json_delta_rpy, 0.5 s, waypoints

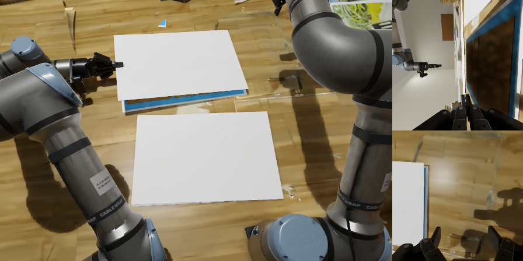R 728 -505 201, -1 12 -99, 5 -99 -12, 80. L 719 124 75, -4 -100 -7, 0 7 -100, 4. Camera 0 -7 852, 45 -11 -89, -21 -98 1

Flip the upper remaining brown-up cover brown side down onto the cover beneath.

{"right": {"position": {"x": -0.1, "y": 0.0, "z": -0.4}, "rotation": {"roll": 0.0, "pitch": 0.0, "yaw": -0.1}}, "left": {"position": {"x": 7.4, "y": -3.6, "z": 0.0}, "rotation": {"roll": 2.9, "pitch": 0.0, "yaw": -1.6}, "grip": 0.00}}
